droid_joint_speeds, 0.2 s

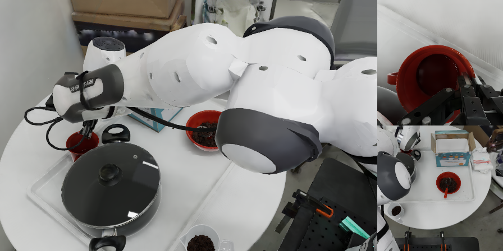R joints 22 55 -22 -79 47 144 126, 799 97 78, 32 22 -92, 50 -86 -3, 6. Camera 221 381 749, 39 -54 -74, -81 -58 0

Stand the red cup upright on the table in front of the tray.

[-0.01, 0.01, 0.00, 0.02, 0.00, -0.01, 0.01, 1.00]
